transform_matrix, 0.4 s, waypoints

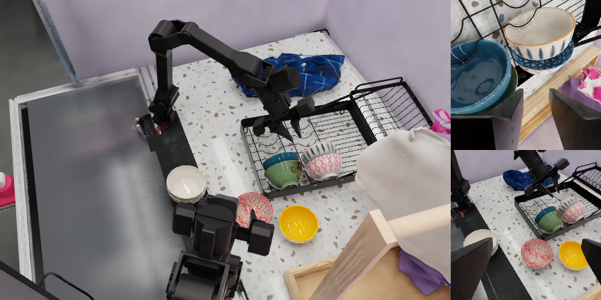R 35 -253 357, 50 70 -51, 82 -57 1, 83. L 326 -18 169, 38 -58 -72, 76 -26 60, 23. Camera -89 -564 1065, 19 53 -83, 94 -34 0
right matrix: 0.286 0.819 0.496 0.035 0.419 -0.573 0.704 -0.253 0.861 0.007 -0.508 0.357; gripper: 0.083
left matrix: 0.532 0.759 0.376 0.326 0.775 -0.257 -0.577 -0.018 -0.341 0.598 -0.725 0.169; gripper: 0.023

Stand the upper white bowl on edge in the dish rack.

right matrix: 0.287 0.820 0.496 0.035 0.419 -0.573 0.704 -0.253 0.861 0.006 -0.508 0.357
left matrix: 0.811 0.474 0.344 0.256 0.573 -0.522 -0.631 -0.044 -0.119 0.709 -0.695 0.170; gripper: 0.024
